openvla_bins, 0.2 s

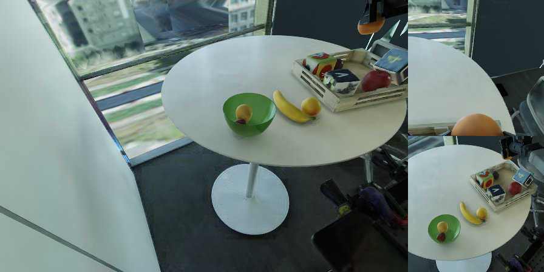R 575 -396 679, 1 -35 94, 97 -22 -10, 65. Camera 457, -9 -69 -72

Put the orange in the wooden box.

135 144 143 116 129 131 213
